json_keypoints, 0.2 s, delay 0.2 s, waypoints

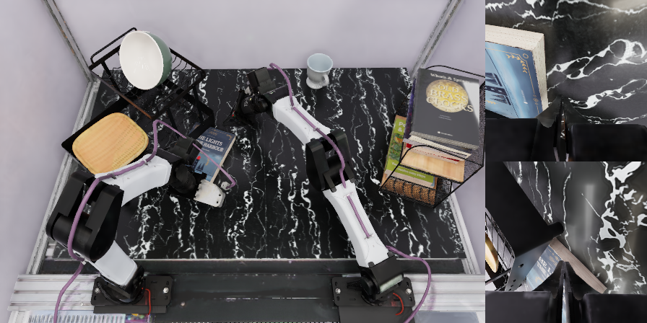R 517 78 42, 30 67 -68, -7 -70 -71, 0. L 284 194 31, 17 -16 -97, -92 32 -21, 0. Camera -172 10 975, 50 1 -86, 1 -100 -1
{"right": {"points": [480.5, -2.0, 123.7, 517.7, 85.0, 49.3, 516.3, 71.1, 35.0]}, "left": {"points": [264.2, 213.6, 147.4, 274.9, 197.3, 28.6, 293.3, 190.8, 32.8]}}

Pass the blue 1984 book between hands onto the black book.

{"right": {"points": [479.7, -6.0, 106.7, 514.2, 81.5, 31.7, 512.6, 67.7, 17.4]}, "left": {"points": [266.6, 212.5, 138.8, 278.4, 195.6, 20.1, 296.8, 189.1, 24.6]}}
